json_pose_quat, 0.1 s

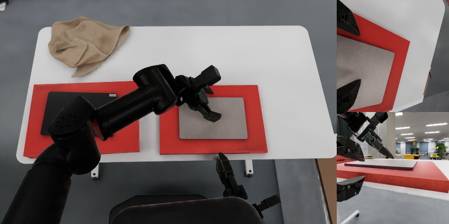R 268 -181 37, 95 23 -22, -21 -6 -97, 37. L 462 -201 32, 2 -72 -70, -97 -19 18, 95. Camera 147 15 884, 33 -3 -95, -3 -100 2
{"right": {"position": [0.268, -0.181, 0.037], "rotation": [0.489, -0.617, 0.480, -0.386], "gripper": 0.037}, "left": {"position": [0.462, -0.201, 0.032], "rotation": [0.304, 0.733, -0.558, 0.242], "gripper": 0.095}}

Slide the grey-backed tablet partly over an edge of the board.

{"right": {"rotation": [0.490, -0.617, 0.480, -0.387]}, "left": {"position": [0.440, -0.202, 0.024], "rotation": [0.305, 0.735, -0.555, 0.241]}}
